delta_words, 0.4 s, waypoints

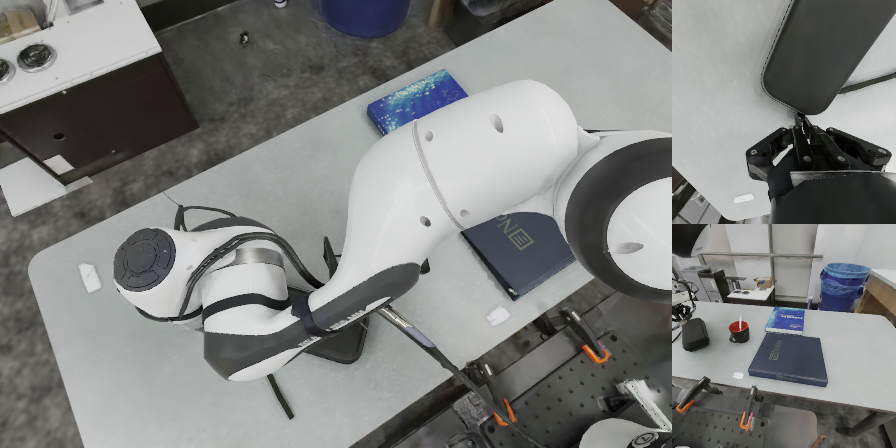R -204 740 124, -2 100 -1, 22 -1 -98, 6. Camera 768, 0 92 39, 100 0 0

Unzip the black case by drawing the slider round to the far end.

R right 8 down 9 away 21 tipaway 1 cw 16 tipright 1 close 5
